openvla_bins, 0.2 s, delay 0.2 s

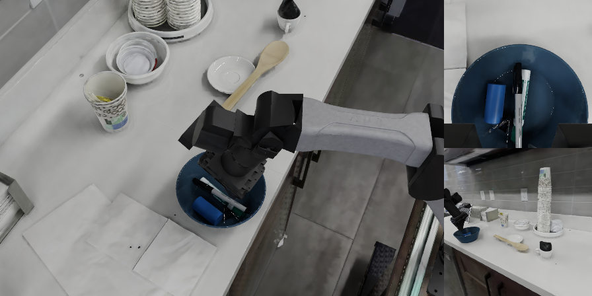R 30 81 911, -32 33 89, 57 -68 45, 23. Camera 895, 0 -56 -83

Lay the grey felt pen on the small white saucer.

126 130 135 128 128 128 80
